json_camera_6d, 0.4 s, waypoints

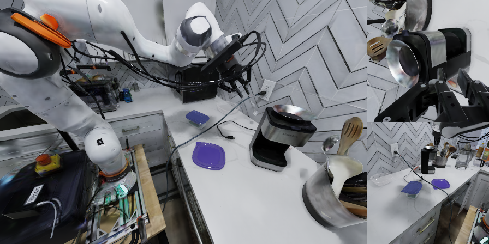R 242 -115 464, 60 79 15, -63 35 69, 24. Camera 515, -2 -82 -57
{"arm": {"position": [0.242, -0.115, 0.464], "rotation": [-0.491, 0.512, -0.705, -0.632, 0.347, 0.693], "gripper": 0.024}}

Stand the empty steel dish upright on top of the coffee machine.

{"arm": {"position": [0.241, -0.115, 0.466], "rotation": [-0.497, 0.513, -0.700, -0.624, 0.350, 0.699], "gripper": 0.024}}
